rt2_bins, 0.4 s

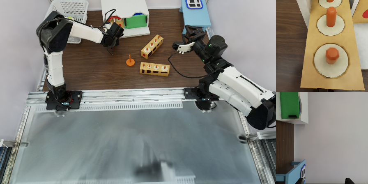R 251 -281 231, 91 42 0, 1 0 100, 50. L 400 146 36, 73 16 -66, 17 -98 -6, 9. Camera -291 -23 746, 39 -1 -92, -3 -100 0

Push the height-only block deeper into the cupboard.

0 128 128 128 128 128 128 113 173 134 129 129 127 129 233
